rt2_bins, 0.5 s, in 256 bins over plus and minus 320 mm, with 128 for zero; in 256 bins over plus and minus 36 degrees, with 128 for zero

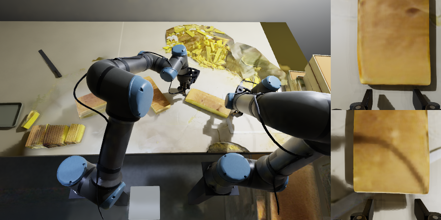R 371 -464 30, 12 22 -97, 88 -48 0, 58. L 517 -192 29, -13 -23 -96, -88 47 0, 58. Camera -187 -28 988, 51 -3 -86, -2 -100 2

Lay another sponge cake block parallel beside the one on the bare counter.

0 128 128 126 128 128 128 85 128 128 126 128 128 128 87
